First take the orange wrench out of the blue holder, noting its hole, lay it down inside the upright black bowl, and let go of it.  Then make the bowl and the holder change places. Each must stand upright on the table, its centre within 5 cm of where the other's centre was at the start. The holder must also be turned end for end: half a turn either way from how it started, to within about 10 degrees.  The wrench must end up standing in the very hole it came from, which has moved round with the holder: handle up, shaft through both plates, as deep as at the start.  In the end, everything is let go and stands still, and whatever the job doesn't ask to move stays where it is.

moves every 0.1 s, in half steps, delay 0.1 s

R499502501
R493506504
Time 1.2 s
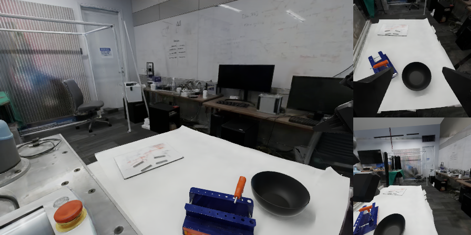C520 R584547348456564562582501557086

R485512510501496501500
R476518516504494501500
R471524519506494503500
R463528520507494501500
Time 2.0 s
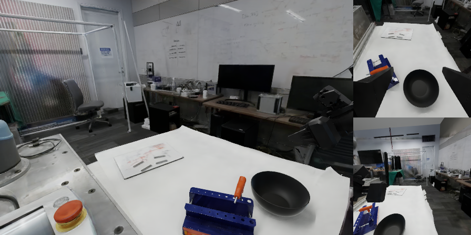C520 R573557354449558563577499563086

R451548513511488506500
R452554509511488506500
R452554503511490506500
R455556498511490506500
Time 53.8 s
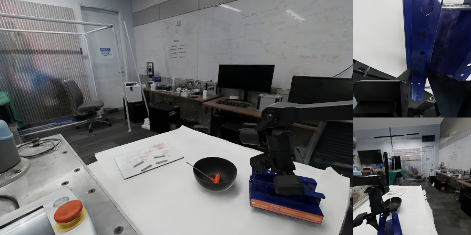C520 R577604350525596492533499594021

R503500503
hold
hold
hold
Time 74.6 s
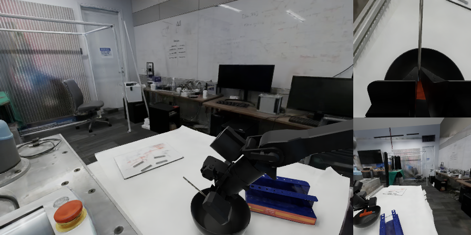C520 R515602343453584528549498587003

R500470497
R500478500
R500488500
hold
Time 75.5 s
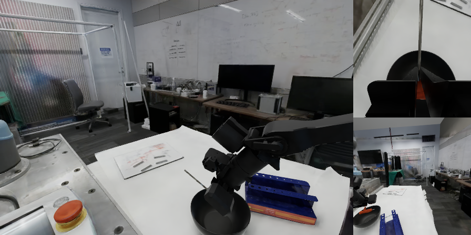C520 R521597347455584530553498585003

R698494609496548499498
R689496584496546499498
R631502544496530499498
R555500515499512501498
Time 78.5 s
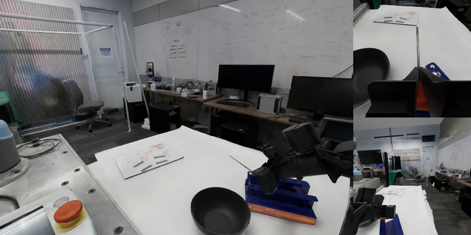C520 R555596366448561560576500565002

R500478500
R501486499
R500494500
hold
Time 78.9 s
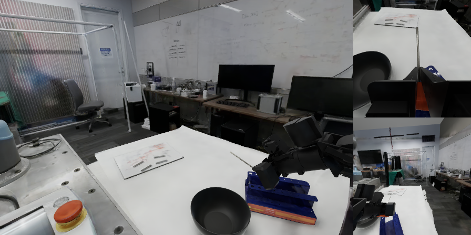C520 R555593366448561560576500565002

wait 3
R500502497501498499498
R500498500504494496498
R500498500507492490498
R500496500510490487498
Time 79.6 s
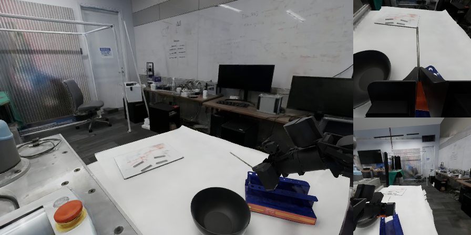C520 R555593366448561560574496568002

R500494500513488484498
R501496499514486483498
R501494499517484480498
R503494500518482476498
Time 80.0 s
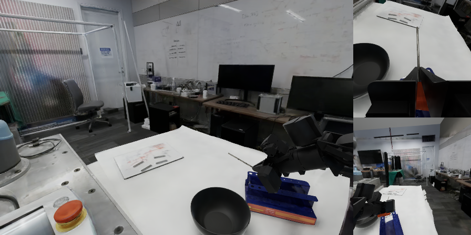C520 R555592366449562560565482573002

R501494499520480474498
R501492499521478473498
R500490497522474471498
R501492499522474469498
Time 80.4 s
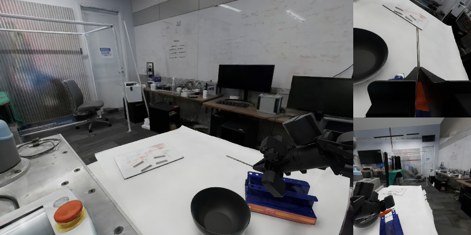C520 R556592366451562561550463578002

R501492499524474467498
R501492499524472464498
R503490497525470463498
R503490497526470462498
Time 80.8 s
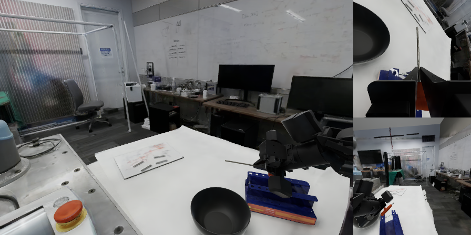C520 R556590365453563561523442578002

R501492496526468462498
R501490496526468462498
R503488497526468462498
R504488499525466460498
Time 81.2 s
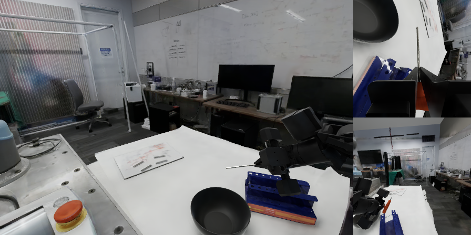C520 R557589365455564562489427567002

R504488499526466459498
R501488496525466460498
R501488496525466460498
R504488496525466460498
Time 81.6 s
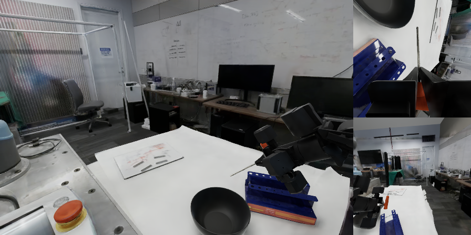C520 R557586364457565562450425544002

R504488496525466460498
R504490496525466460498
R503488497524468462498
R501490496521468462498
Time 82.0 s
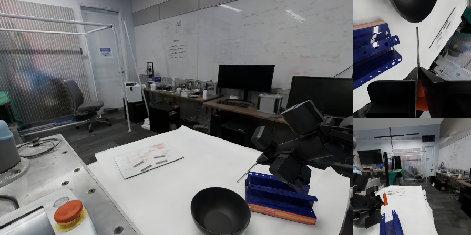C520 R558584364459566563424437516002

R503486497519470463498
R504490496519470466498
R503490494518470467498
R504490496518472467498
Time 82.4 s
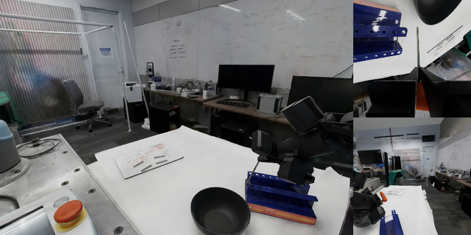C520 R559582363461567563410457491002

R503490497517474469498
R503492497515476473498
R501490496514478474498
R501492496512480476498
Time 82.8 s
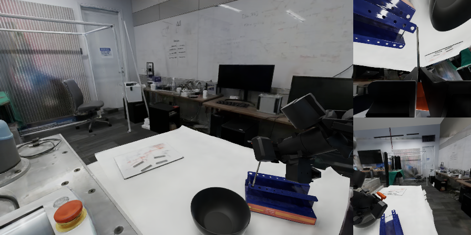C520 R559580363463568563407474473002

R503494497510482479498
R503494497510484482498
R501492496508486486498
R503496497506490489498
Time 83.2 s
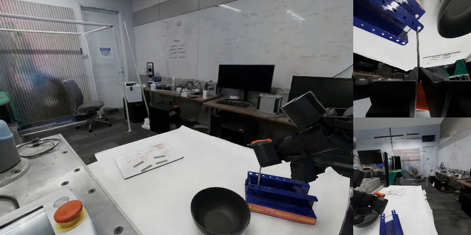C520 R560579363464568564409489460002

R501498499506492491498
R500498500503496494498
hold
hold
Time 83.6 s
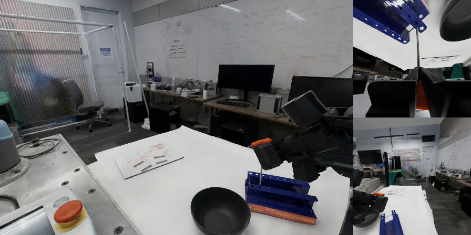C520 R560579362465569564411495456002

hold
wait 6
R501504501
R500510500
R500510500
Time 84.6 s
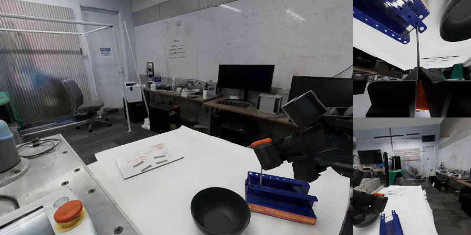C520 R560579362465569564411495456002

R500508500503500500498
R500510500
R500510500
R500504500
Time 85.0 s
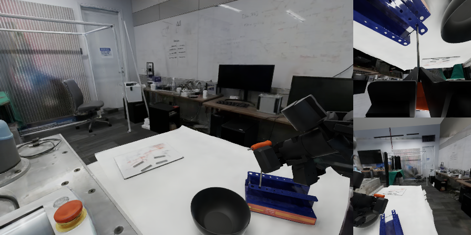C520 R560581362465568565410496456002

R500508500
R500508500
R500508500
R500508500
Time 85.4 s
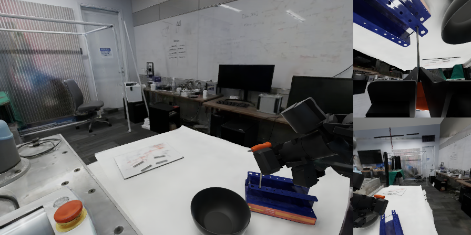C520 R560582362465568565410496456002

R501510499
R500510500
R500508500
R499508499
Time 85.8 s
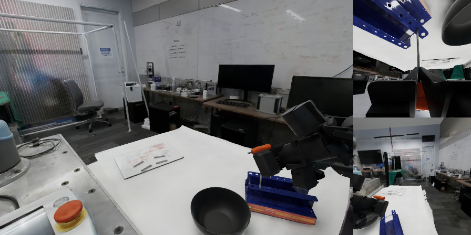C520 R560584362465568565410496456002

R499504499
hold
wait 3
R500508500
R500518500
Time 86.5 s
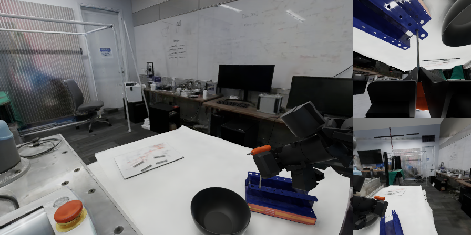C520 R560585362465568565410496456002

R500528500
R500530500
R499526499
R499520499
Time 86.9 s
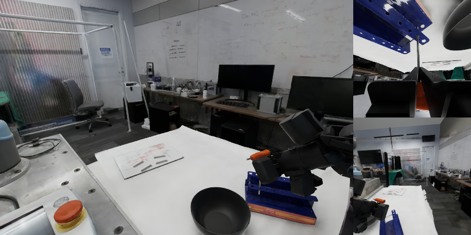C520 R560590362465568565410496456002

R500518500
R500520500
R500518500
R499516499
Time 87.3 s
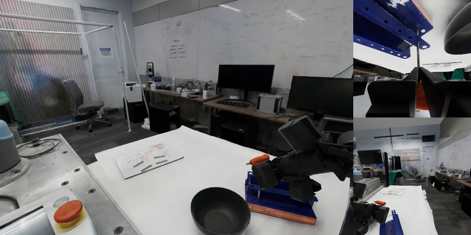C520 R560594362465568565410496456002

R500516500
R500514500
R499512499
R499510499
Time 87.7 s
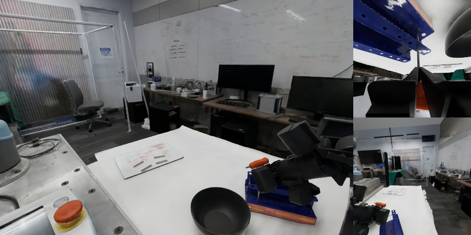C520 R560596362465568565410496456002

R499508499
R500512500
R499510499
R499510499
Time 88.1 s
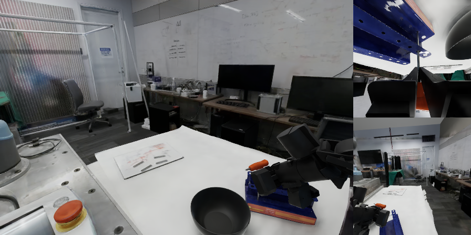C520 R560598362465568565411496456002

R500508500
R500510500
R500510500
R503512500
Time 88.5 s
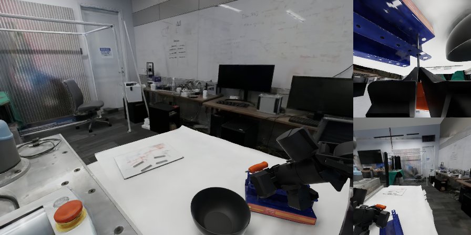C520 R560599362465568565411496456002

R500510500
R500510500
R500508500
R500504497
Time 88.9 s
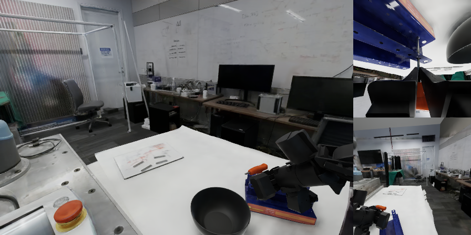C520 R560601362465568565411496456002

hold
hold
hold
hold
R501500501501500499530
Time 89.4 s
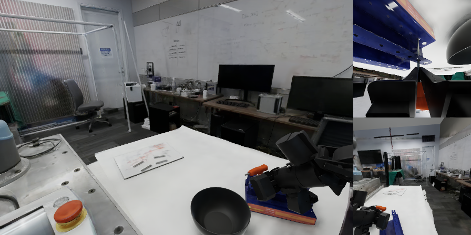C520 R560602361465568564410496456002

R500500500501500499530
R500500500500498500524
hold
hold
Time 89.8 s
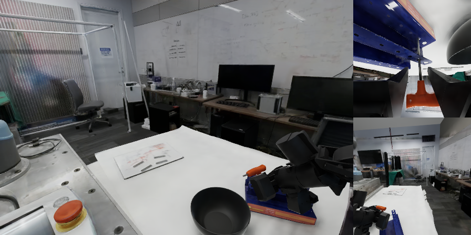C520 R560602361465568565410496456033

hold
hold
hold
R503494494
R505488486
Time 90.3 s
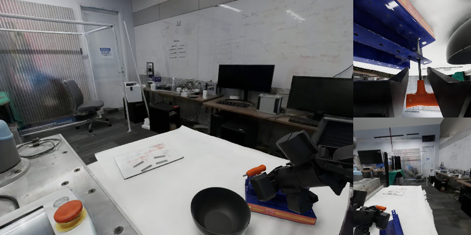C520 R560601361464568565411496455032

R508482483
R510480482
R511480483
R511478483
